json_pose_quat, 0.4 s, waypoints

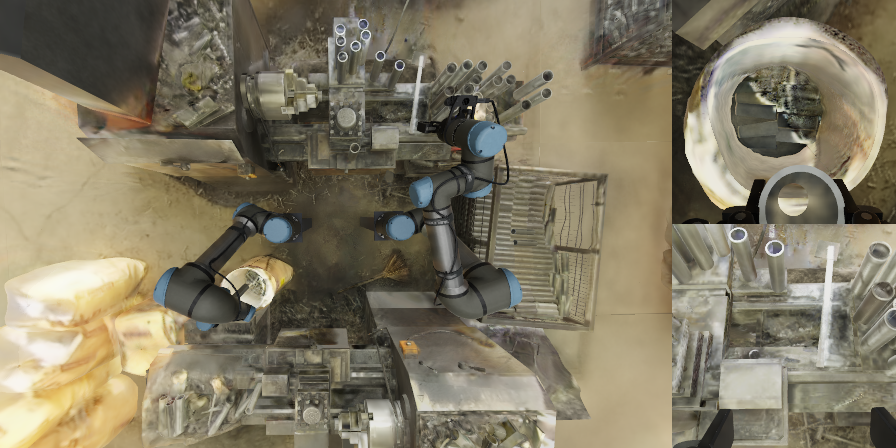R 380 -335 1344, 49 1 -87, 0 -100 -1, 87. L -438 648 812, -6 7 -100, 67 74 1, 46. Camera 64 28 2137, -4 -1 -100, -2 -100 1
{"right": {"position": [0.380, -0.335, 1.344], "rotation": [0.004, -0.967, 0.001, -0.256], "gripper": 0.087}, "left": {"position": [-0.438, 0.648, 0.812], "rotation": [0.040, -0.358, -0.933, -0.023], "gripper": 0.046}}

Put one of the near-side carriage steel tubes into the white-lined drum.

{"left": {"position": [-0.443, 0.622, 0.786], "rotation": [0.040, -0.320, -0.946, -0.015], "gripper": 0.006}}
